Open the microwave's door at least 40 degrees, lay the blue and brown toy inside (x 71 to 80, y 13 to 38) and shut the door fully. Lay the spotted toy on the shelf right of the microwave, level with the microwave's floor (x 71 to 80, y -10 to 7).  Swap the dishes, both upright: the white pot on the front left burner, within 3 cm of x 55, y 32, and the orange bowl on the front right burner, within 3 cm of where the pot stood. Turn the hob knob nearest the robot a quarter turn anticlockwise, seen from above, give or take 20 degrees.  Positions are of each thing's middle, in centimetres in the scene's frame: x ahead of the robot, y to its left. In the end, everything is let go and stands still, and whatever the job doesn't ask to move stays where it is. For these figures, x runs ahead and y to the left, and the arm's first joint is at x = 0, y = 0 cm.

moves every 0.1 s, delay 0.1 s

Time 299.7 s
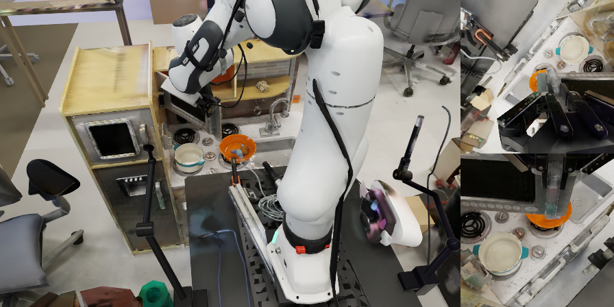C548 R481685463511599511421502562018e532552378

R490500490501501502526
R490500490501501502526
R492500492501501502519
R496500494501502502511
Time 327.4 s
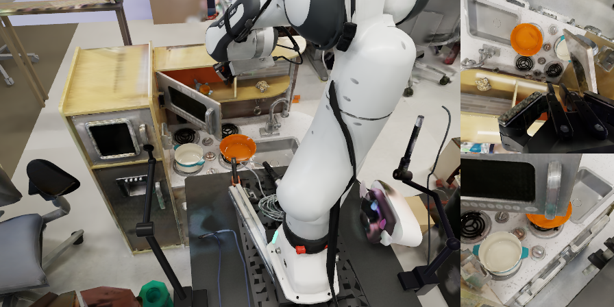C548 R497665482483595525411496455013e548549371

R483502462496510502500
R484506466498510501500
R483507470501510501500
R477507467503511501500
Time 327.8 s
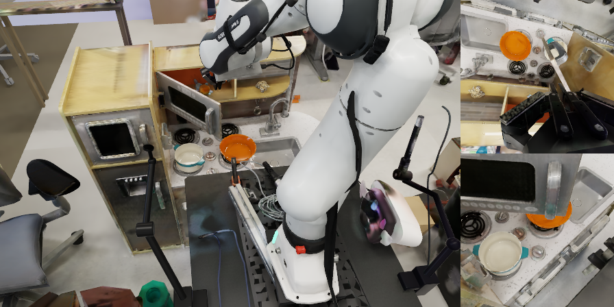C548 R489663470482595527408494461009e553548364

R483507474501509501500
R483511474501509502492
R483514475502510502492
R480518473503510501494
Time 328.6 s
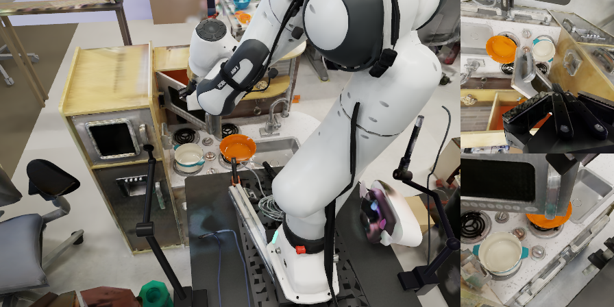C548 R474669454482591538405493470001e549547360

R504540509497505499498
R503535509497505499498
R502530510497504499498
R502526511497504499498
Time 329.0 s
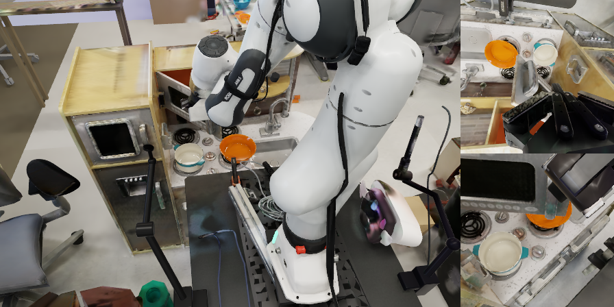C548 R475678454482591537405493471001e544548366

R501521512498504499498
R501519512498504499498
R502519512498504499498
R502519512498505498498
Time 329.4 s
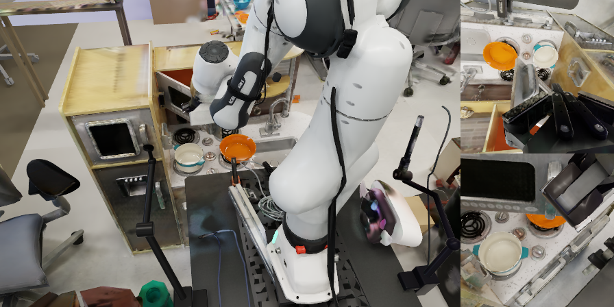C548 R475681454481591537405493471001e542549370

R503518511498505498498
R502517511498504498498
R502517512498504499498
R503515512498504499498
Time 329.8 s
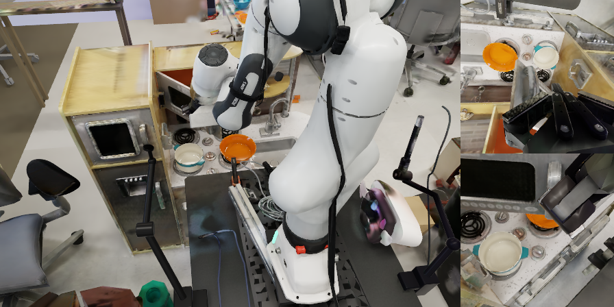C548 R475684455482591537405493471001e541549372

R503514511498504499498
R504512511498504499498
R504511511498504499498
R504510511498504498498
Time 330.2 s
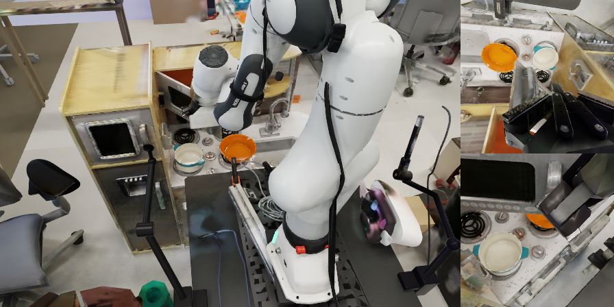C548 R475685455481591537405492471001e540550374

R504510511498504498498
R504509510499504498498
R504508507499504498498
R503505504499503498498
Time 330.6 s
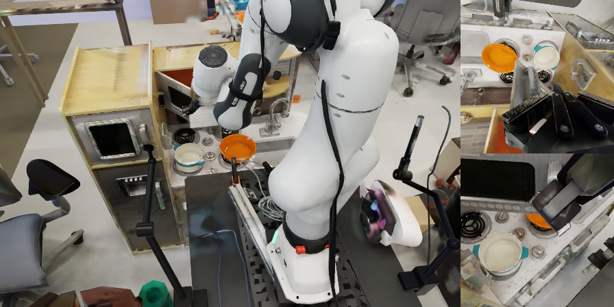C548 R475687457482592536404492473001e539550375

R503502502
R502499500
R501497498
R500497497
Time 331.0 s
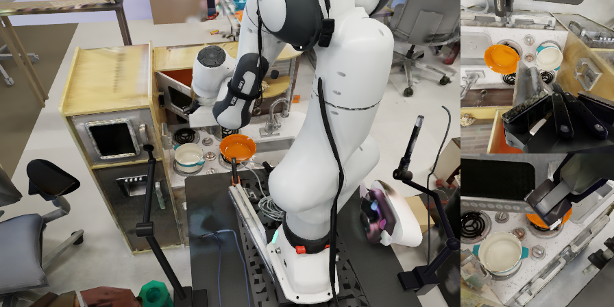C548 R476688458484592536403493475001e537551377

R500497497
R501497498
R501497499
R502497499
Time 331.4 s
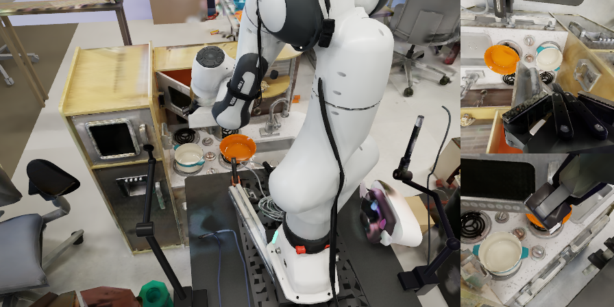C548 R475688458485592536403494475001e537551377

R501497499
R501498498
R501499498
R502500497
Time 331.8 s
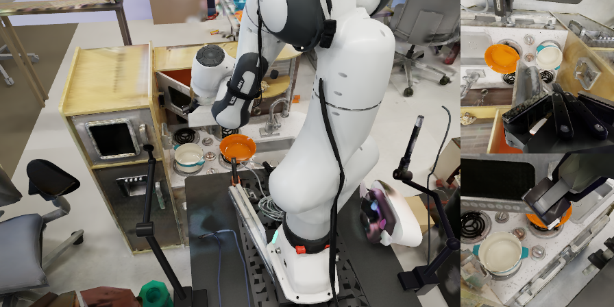C548 R475687458485592536403494475001e538551377

R502501497
R501501498
hold
hold
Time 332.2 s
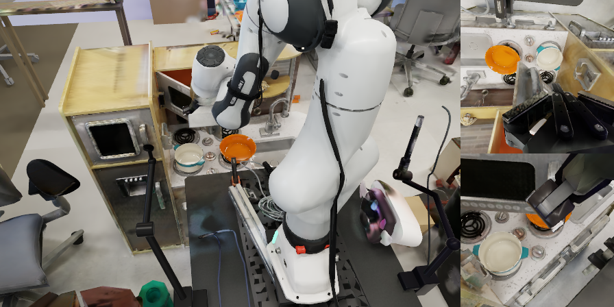C548 R476687457485592536403494476001e538550376

hold
R507500510
R515500519
R524500529
R529501536
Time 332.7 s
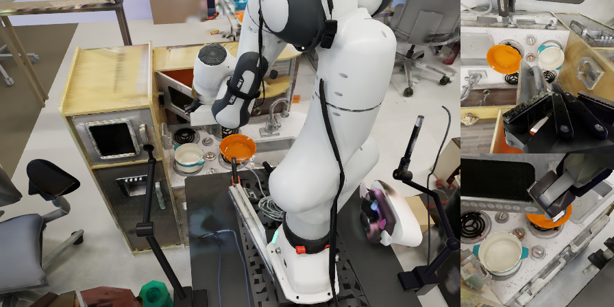C548 R478687460485592536403494476001e538550376

R527502535501499500498
R525503538
R523504542502499500498
R519505542
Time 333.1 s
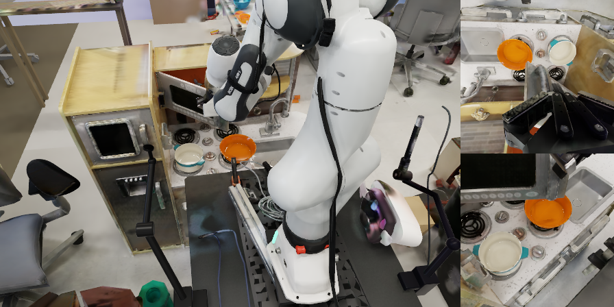C548 R488686468487593536403495477001e540551377

R517507547501500500498
R516508550
R512508548
R510509551501499499498
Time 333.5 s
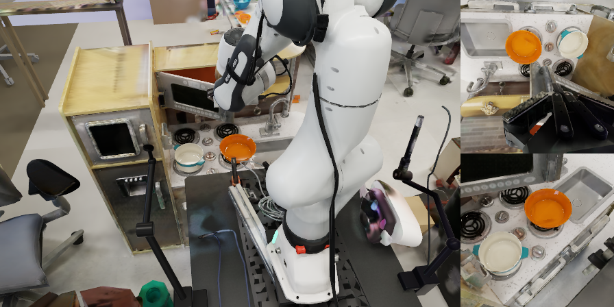C548 R495685478488592536402496479001e540552381

R509509553
R507509551501500499498
R506509554
R504510553500500499498
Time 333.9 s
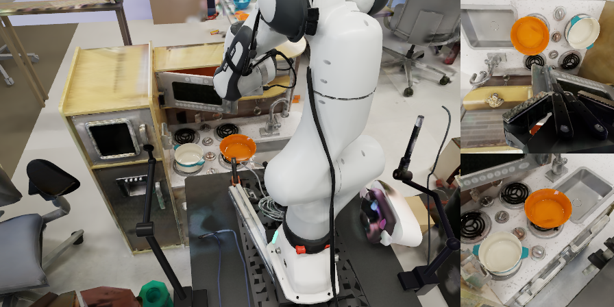C548 R499685490489592538402497480001e539554387

R503510552
R500511540
R498511536499500499498
R498511532
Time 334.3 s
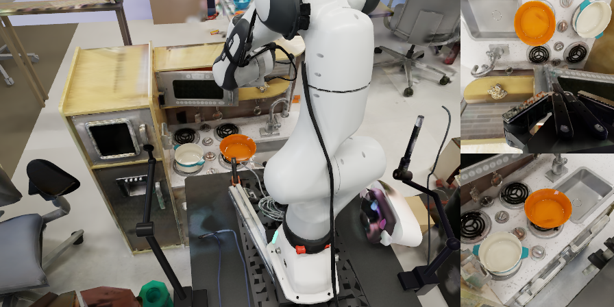C548 R501685501490592538402498480001e538557393

R498510531e501515526
R499510529e502515525
R499510524
R500510522
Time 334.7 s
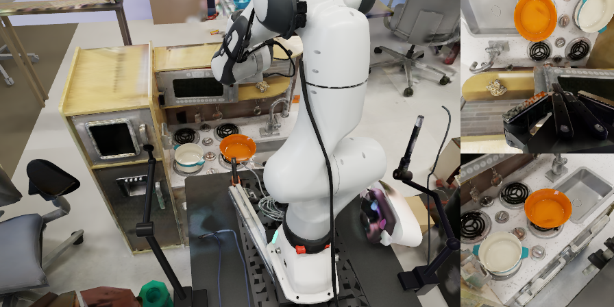C548 R501685507491592538402498482001e538559397

R499510520
R499510520
R499510519
R499510519500499499498
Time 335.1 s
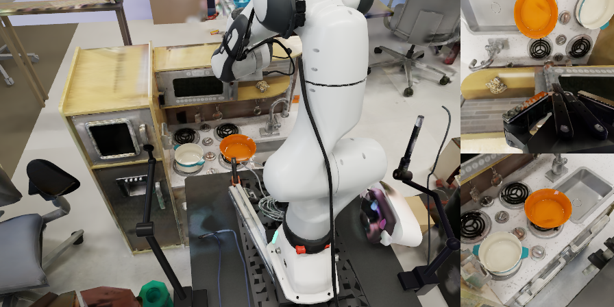C548 R501685510491592538402498482001e538560399

R499510519
R500510516
R500510514
R501510512
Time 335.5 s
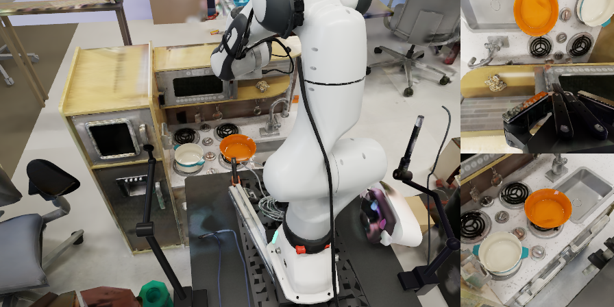C548 R501685512491592538402498482001e538561400

R501510511
R501510511
R501510511
R500509512
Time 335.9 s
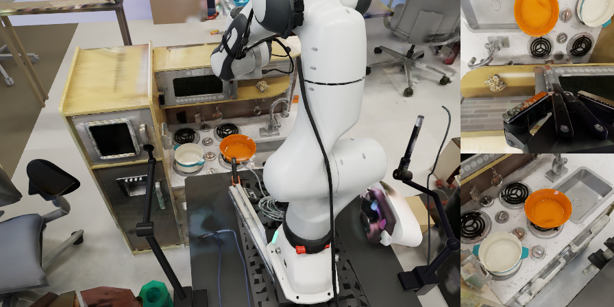C548 R501686512491592537402498482001e538561400

R500508512
R500508512
R500508512
R500508512
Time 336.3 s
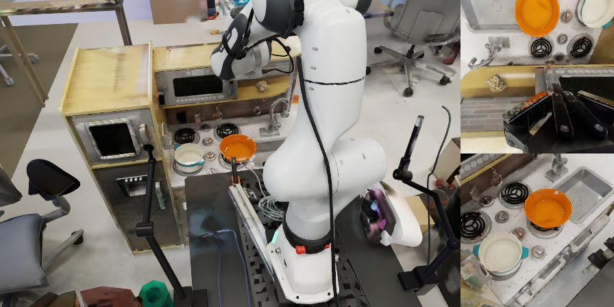C548 R501686512491593537402498481001e538561401

R500507512
R500507512
R499507512
R502506504
R504505495
R507503482
R510501471
R509498470
R509493467502500500524
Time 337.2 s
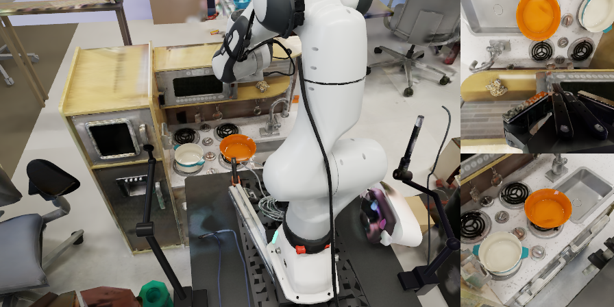C548 R502688509492593536402499480001e538561400

R509490469503500500524
R509489471503501500522
R508490473503502501513
R505492478502502502500
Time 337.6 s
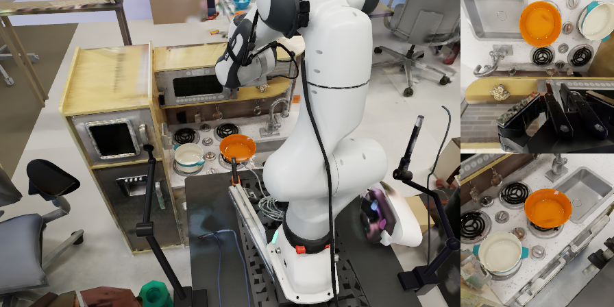C548 R504687502493593536402500479023e539558396

R504492481502502502526
R503493483502502502526
R503493484502502502524
R503494484502502502515
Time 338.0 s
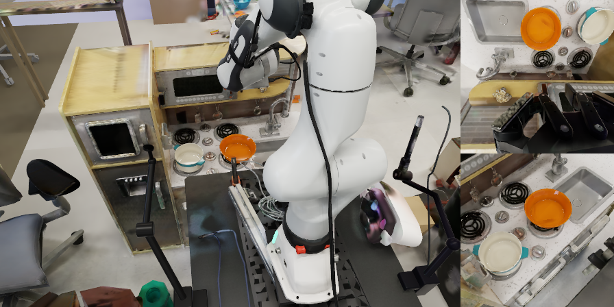C548 R505687499493593536402500479041e540556393

R503493484503502502515
R503493485503502502508
R502493487503501501507
R501494489
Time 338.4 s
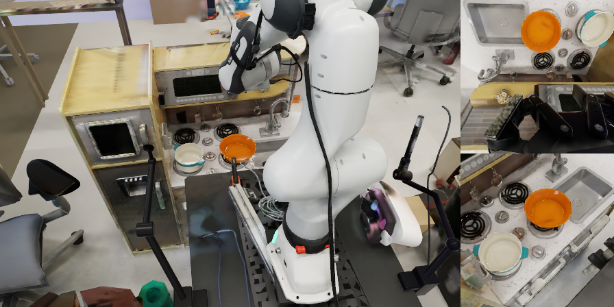C548 R506686496493593536402500479060e540556391

R500494492502502502500
R500495493502502502500
R500495494502502502500
R500495494502502502500
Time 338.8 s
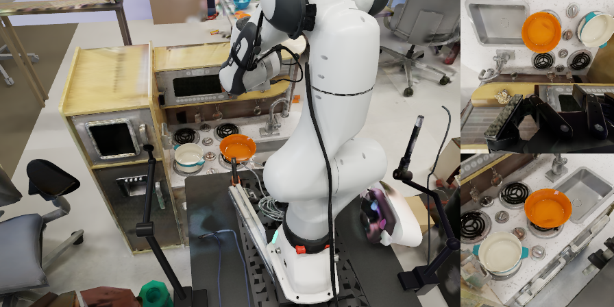C548 R506686495493593537402501479060e540555390

R500495494
R500496495
R500497497
hold
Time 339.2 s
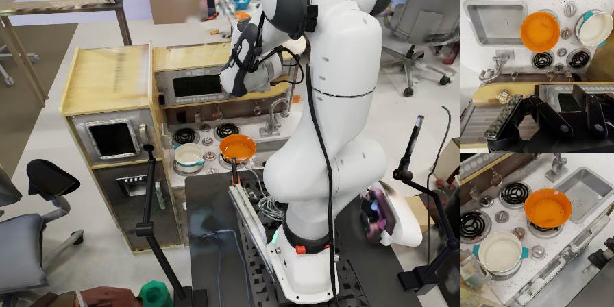C548 R506685494492592538402500480060e541554389

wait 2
R500502502
R500502501
R500502501
R500502501
R499502501
R499502501
R499502501
R500502501
R500502502
R500502502
R500501502
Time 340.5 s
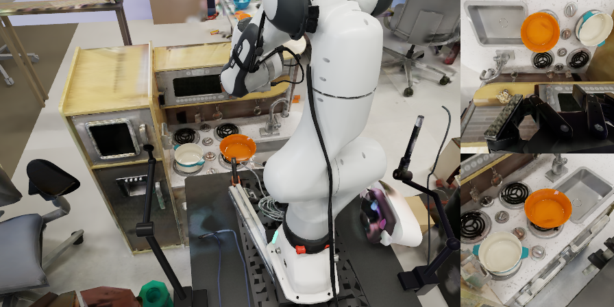C548 R506685493492592538402500480060e541554388

R499501502
R499500502
R500500502
R500499502
R500499502
hold
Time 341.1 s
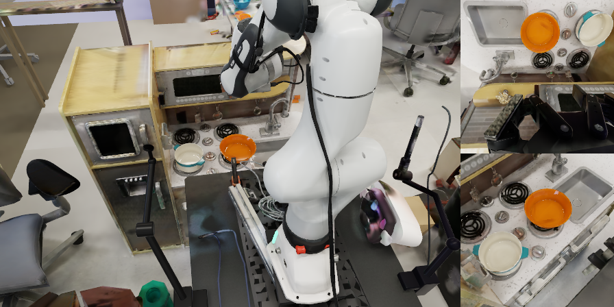C548 R506685493492592538402500480060e541554388

hold
hold
hold
hold
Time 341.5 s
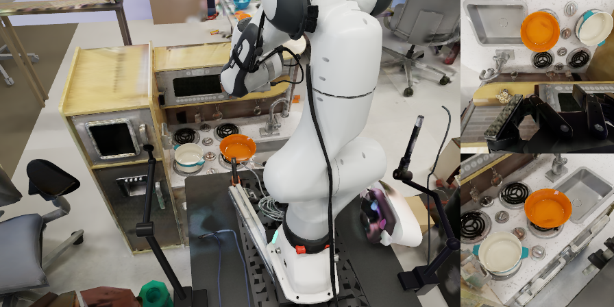C548 R506685494492592538402500480060e541554388

hold
hold
hold
hold
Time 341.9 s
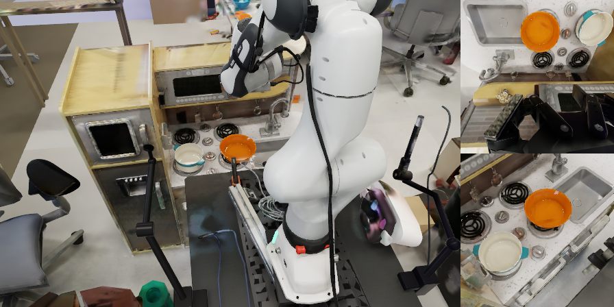C548 R506685494492592538402500480060e541554388

hold
hold
hold
hold
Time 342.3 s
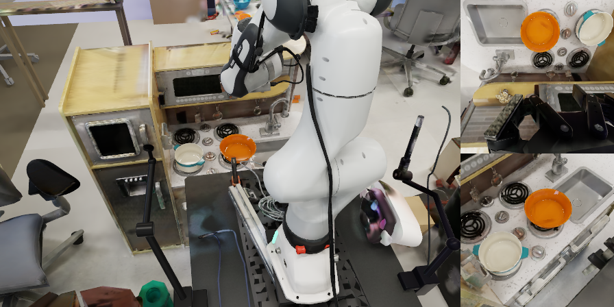C548 R506685494492592538402500480060e541554388

hold
hold
